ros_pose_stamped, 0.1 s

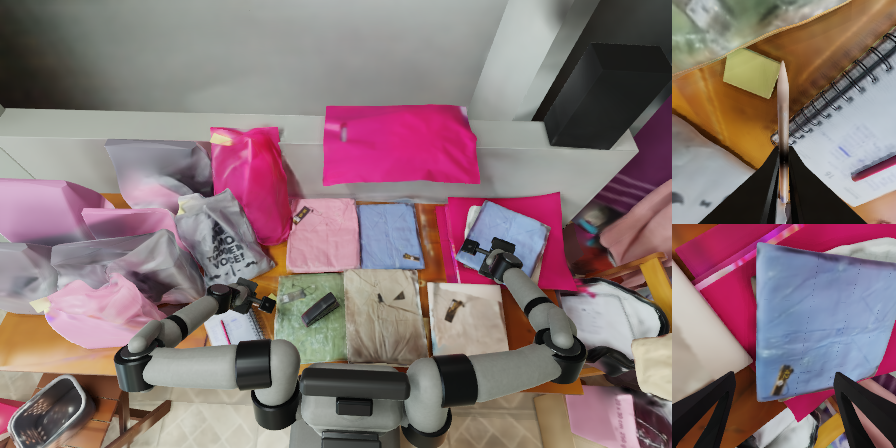R 460 -449 152, 39 -18 -90, 82 -37 43, 79. L 312 340 70, 14 -1 -99, -95 30 -14, 7. Camera -100 22 1246, 52 3 -85, 5 -100 -1
right_pose: {position: {x: 0.4599, y: -0.4495, z: 0.1517}, orientation: {x: 0.821, y: 0.528, z: 0.117, w: 0.185}}
right_gripper: {position: 0.0785}
left_pose: {position: {x: 0.3123, y: 0.3398, z: 0.0696}, orientation: {x: -0.592, y: 0.803, z: -0.045, w: 0.054}}
left_gripper: {position: 0.0071}

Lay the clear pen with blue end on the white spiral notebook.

right_pose: {position: {x: 0.4600, y: -0.4493, z: 0.1518}, orientation: {x: 0.821, y: 0.528, z: 0.117, w: 0.185}}
right_gripper: {position: 0.0803}
left_pose: {position: {x: 0.2924, y: 0.3461, z: 0.0706}, orientation: {x: -0.527, y: 0.848, z: -0.037, w: 0.040}}
left_gripper: {position: 0.0000}
